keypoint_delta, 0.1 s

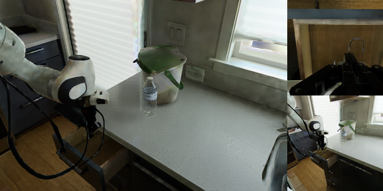R -220 629 665, -2 100 -3, -76 0 65, 1. Camera 638, 0 55 84, 100 0 0

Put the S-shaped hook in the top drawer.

R498493511501500509507500503
